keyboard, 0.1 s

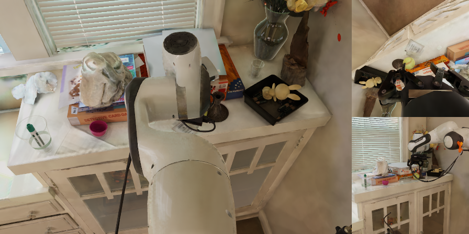R 33 649 560, 7 95 31, -95 -2 30, 84. Camera 757, 0 78 63, 100 0 0

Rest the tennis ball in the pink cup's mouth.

> d4 r1 w1 x1
